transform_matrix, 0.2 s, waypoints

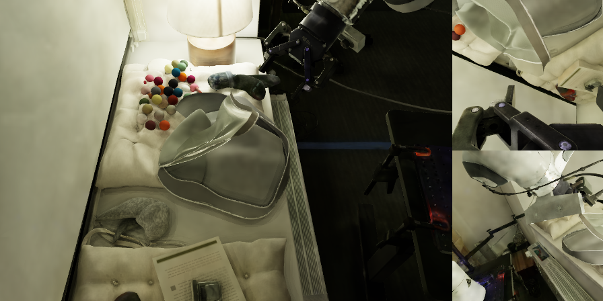R 552 -32 279, 51 46 -72, -74 66 -10, 88. Camera 582 513 744, 8 -62 -78, -99 -13 0
matrix: -0.429 -0.744 0.512 0.552 -0.591 0.660 0.464 -0.032 -0.684 -0.103 -0.723 0.279; gripper: 0.088

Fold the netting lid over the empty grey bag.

done
